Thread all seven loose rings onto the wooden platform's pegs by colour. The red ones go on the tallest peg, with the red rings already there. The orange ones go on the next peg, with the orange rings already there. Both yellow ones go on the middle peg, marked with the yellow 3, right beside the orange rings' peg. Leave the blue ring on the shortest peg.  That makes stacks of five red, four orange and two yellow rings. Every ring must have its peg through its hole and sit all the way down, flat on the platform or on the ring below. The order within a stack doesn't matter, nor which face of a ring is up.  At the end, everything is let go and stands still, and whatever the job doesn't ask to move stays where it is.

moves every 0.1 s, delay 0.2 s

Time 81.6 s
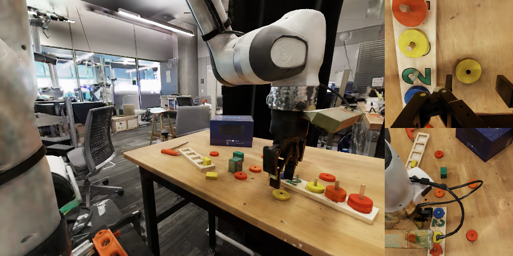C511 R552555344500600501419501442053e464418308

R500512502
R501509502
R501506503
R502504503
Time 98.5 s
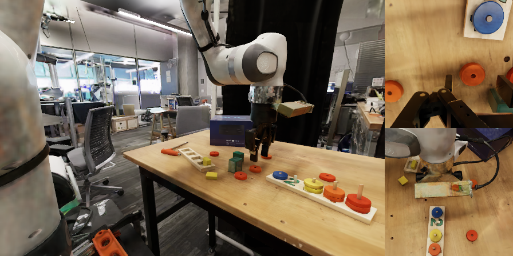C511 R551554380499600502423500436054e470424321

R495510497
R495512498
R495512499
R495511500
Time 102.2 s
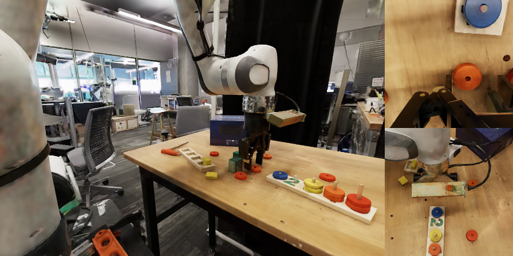C511 R547560379500600499422499437054e471425323

R505507504
R504507504
R503505503
R503503504
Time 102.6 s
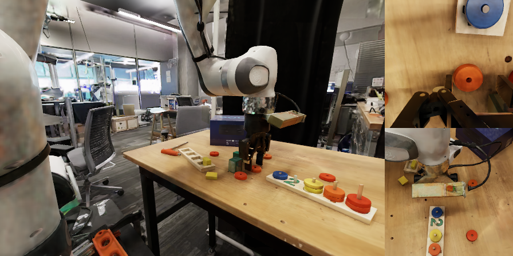C511 R548561379500600499422500437054e471425324

R503500504
R502498503
R501498502
hold
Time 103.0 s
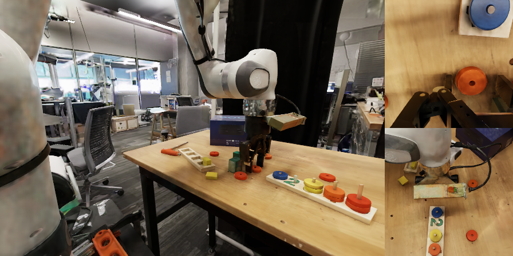C511 R549562380501600499423500437054e472426325

hold
R498500499
R498500499
R498500499
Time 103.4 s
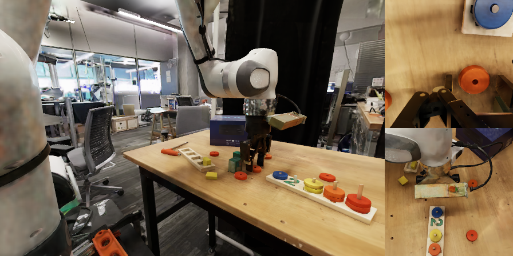C511 R549562380501600500423500437054e472426325

R498500498
R499500498
R499500498
hold
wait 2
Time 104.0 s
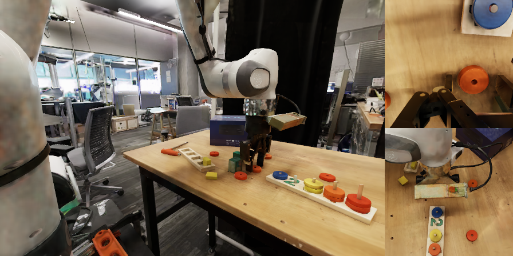C511 R549562380500600500422500437054e472426325

hold
R500499500500499500460
R500499500500499500460
R500499500500499500460
R500499500500500500460
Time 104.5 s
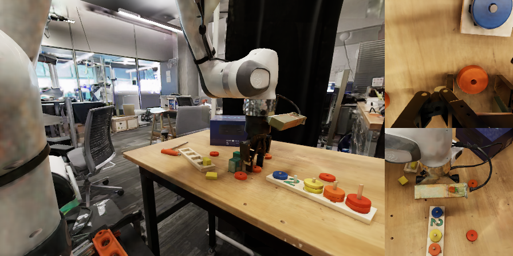C511 R549562380500600500423500436040e472426325

R500499500500500500463
R500499500500500500463
R500499500500500500463
hold
